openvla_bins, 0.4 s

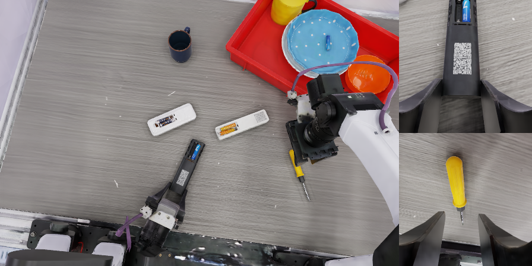R 267 66 700, 0 30 95, 98 -20 6, 35. L -60 148 723, 40 -83 40, 91 40 -9, 40. Camera 756, 0 -22 -98

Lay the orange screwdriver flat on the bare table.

126 137 132 124 127 126 103 128 128 128 128 128 128 75
